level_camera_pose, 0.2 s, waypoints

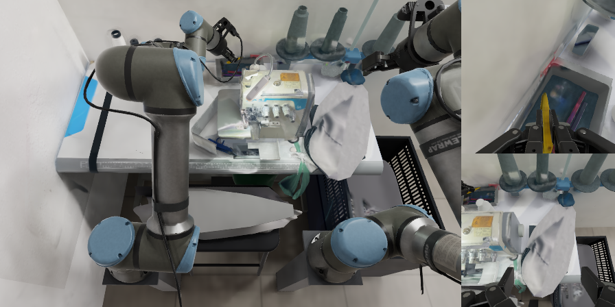R 399 515 539, 2 88 47, 100 -1 -2, 87. L 34 842 952, 52 78 35, 56 0 -83, 12. Camera 919, 2 87 50, 100 -2 0
R600629385502588547600499498087 L509710488552578535556500417012

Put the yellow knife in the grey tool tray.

L509715488552578535556500417000
